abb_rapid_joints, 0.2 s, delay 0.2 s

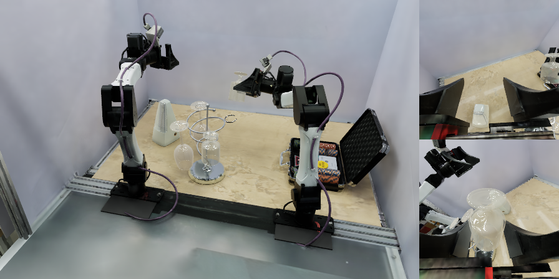R joints 18 108 77 42 -64 44, 399 -3 297, 14 99 9, 83 -7 -55, 67. L joints 14 73 75 -7 36 0, 409 299 390, 92 -38 -7, -37 -93 4, 88. Camera -829 -173 859, 81 19 -55, 23 -97 0
T_ROB_R: MoveAbsJ [17.9,107.6,77.0,42.0,-63.7,43.5], vmax, fine, tool0;
T_ROB_R: g_MoveTo 66.6;
T_ROB_L: MoveAbsJ [13.9,72.6,75.4,-7.3,35.5,-0.3], vmax, fine, tool0;
T_ROB_L: g_MoveTo 87.8;

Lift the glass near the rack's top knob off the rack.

T_ROB_R: MoveAbsJ [22.1,112.4,90.3,32.2,-53.1,60.3], vmax, fine, tool0;
T_ROB_R: g_MoveTo 53.1;
T_ROB_L: MoveAbsJ [13.3,71.2,73.9,-4.5,33.5,-0.4], vmax, fine, tool0;
